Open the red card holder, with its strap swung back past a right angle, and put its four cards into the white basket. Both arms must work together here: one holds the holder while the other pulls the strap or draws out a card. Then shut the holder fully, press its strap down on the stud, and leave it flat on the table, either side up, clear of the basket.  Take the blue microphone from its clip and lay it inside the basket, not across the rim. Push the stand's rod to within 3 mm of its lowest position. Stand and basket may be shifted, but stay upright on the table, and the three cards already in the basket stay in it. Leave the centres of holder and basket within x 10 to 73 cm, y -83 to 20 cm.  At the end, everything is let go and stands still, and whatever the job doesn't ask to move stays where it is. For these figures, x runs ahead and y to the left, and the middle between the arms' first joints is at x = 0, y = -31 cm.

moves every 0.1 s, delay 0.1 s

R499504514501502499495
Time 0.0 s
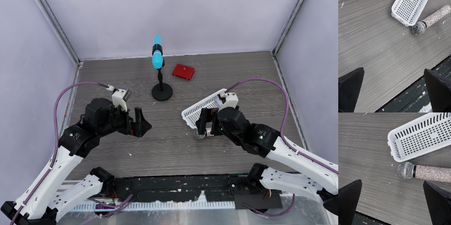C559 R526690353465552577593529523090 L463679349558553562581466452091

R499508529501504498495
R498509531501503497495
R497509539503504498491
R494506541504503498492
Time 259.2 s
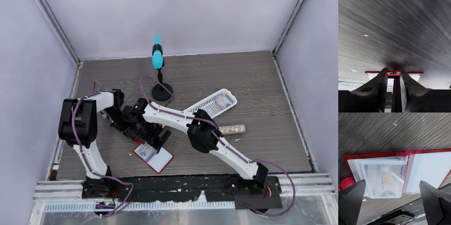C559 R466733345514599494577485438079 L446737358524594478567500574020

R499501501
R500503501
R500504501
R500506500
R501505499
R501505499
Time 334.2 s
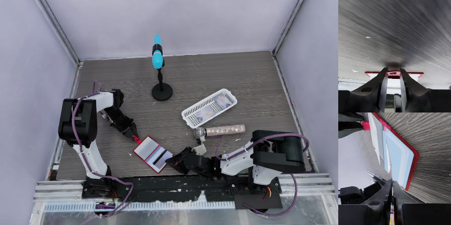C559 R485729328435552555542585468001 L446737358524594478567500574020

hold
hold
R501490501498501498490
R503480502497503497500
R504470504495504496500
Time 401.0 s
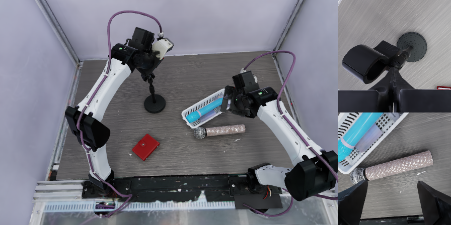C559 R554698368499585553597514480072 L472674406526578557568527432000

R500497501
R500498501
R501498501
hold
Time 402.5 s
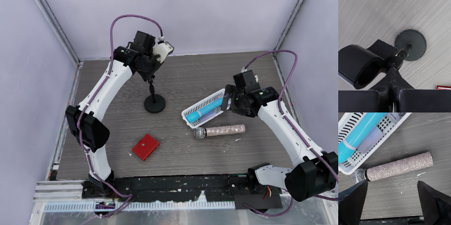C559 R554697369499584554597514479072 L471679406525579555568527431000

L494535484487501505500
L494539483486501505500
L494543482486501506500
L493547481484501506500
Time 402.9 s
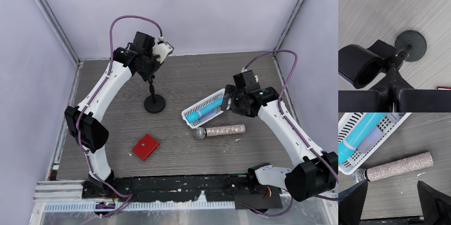C559 R554697369499584554597514479072 L471679405526578557568527432000

L493551480483501507500
L492554479482501507500
L492556478482501508500
L491556477481501508500
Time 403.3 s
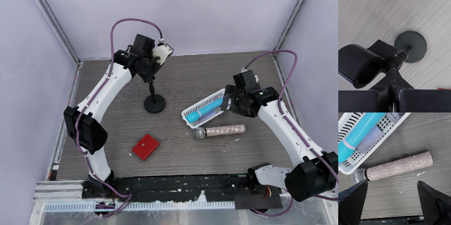C559 R554697368499585553597514479072 L471682405526578557568527432000

L491555476481500508500
L491550476481501507500
L491550475481500507500
L490549475481500507500
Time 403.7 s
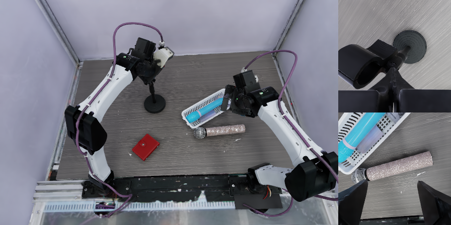C559 R554697368499585553597514479072 L471685405525579556568527431000

L490550474481501508500
L490550473480501508500
L489550471479500508500
L489549471479500508500
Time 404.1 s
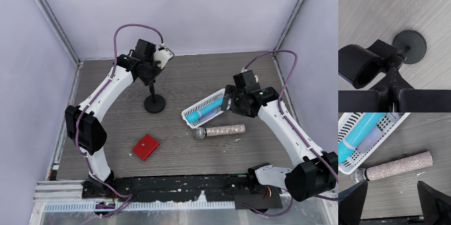C559 R554697368499585553597514479072 L471686405525579556568527431000

L489550471478500509500
L488550470478500509500
L488550470478500509500
L488550470478500509500
L488550470478500509500
L488550470478500509500
L488550470478500509500
L489550470478500509500
L488550470478500509500
L488550470478500509500
L488550471478500509500
L488550470478500509500
L488553470478500509500
L488555470478500509500
L488557469478500509500
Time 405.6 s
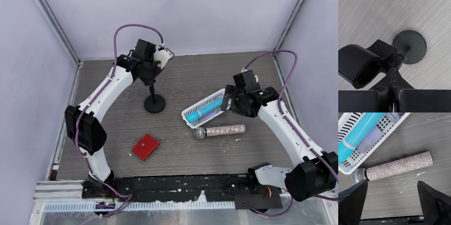C559 R554697368499585553597514479072 L471686405525579556568527431000

L488560469477500509500
L488562468476501509500
L487564468476500510500
L487563468476500510500
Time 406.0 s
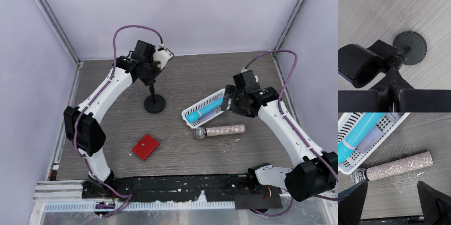C559 R554697368499585553597514479072 L471686405526578557568527432000

L487564468475500510500
L487563468475500511500
L487563468474501511500
L487563468474500511500
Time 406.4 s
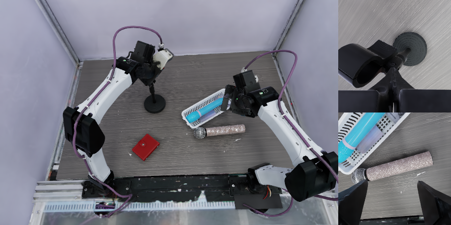C559 R554697368499585553597514479072 L471686405526577558568528432000

L487563468474501511500
L487563468474500511500
L487563468474500511500
L487563468474500511500
L487563468474500511500
L487563468474501511500
L487563468474500511500
L489555472478500509500
L491546477481500508500
L493536482485500506500
L495525487489500504500
L497515491493500503500
L498506494496500502500
L497498492497500501500
L495489491498500501500
L491485483499496498514
L488480476500493495509
L484482468503485490526
L480488460504479487516
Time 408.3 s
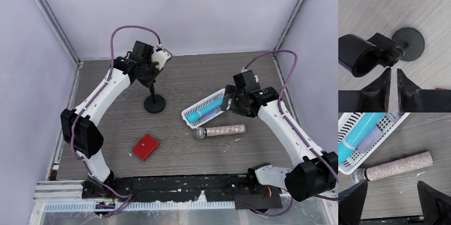C559 R554697368499585553597514479072 L469683400526577558572525435013

L472498461504475484528
L469503468505473483516
L458508477506473482523
L448512484506472482513
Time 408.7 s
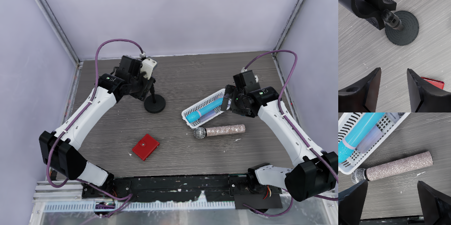C559 R554697368499585553597514479072 L459685385522574564587515453044

L442512489507473483519
L445512491507476484511
L469506496506486488508
L489502502504494492500
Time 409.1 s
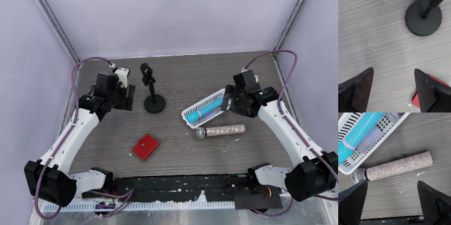C559 R554697368499585553597514479072 L438689379511568572598505481063

L504499506503500495500
L508501506502502496500
L507502505501502497500
L506503504
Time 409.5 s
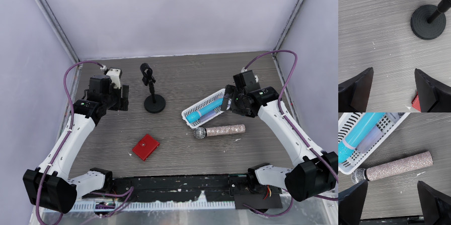C559 R554697368499585553597514479072 L438688380512565575598502482063

L504504503
L503504501
L501503500
hold
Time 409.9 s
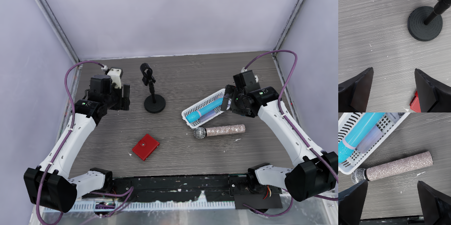C559 R554697368499585553597514479072 L439689381514565574598501481063

hold
hold
hold
hold
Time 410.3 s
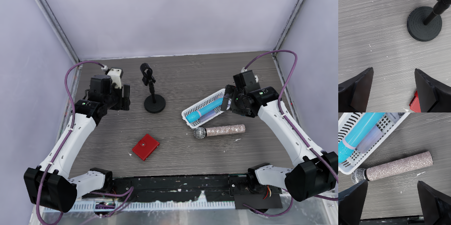C559 R554697368499585553597514479072 L439689381514565574598500481063

hold
hold
hold
hold
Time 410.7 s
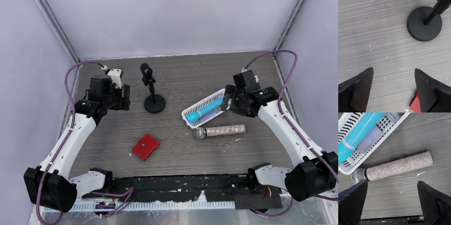C559 R554697368499585553597514479072 L439689381514565574598500481063

hold
hold
hold
hold
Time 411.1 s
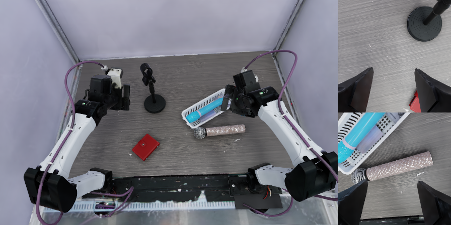C559 R554697368499585553597514479072 L439689381514565574598500481063

hold
hold
hold
hold
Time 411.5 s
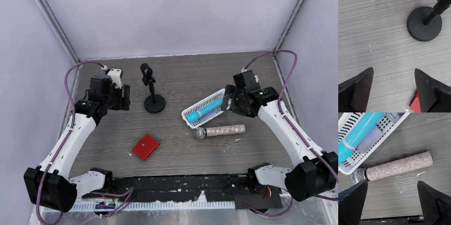C559 R554697368499585553597514479072 L439689381514565574598500481063

done
